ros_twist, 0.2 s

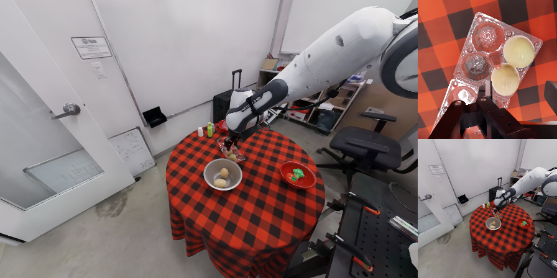R 711 -39 107, 6 2 -100, 1 100 2, 61. Camera 364 440 643, 59 -51 -63, -68 -73 -5

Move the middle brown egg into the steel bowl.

twist: {linear: {x: 0.014, y: -0.021, z: -0.002}, angular: {x: 0.03, y: 0.01, z: -0.22}}
gripper: {position: 0.061}
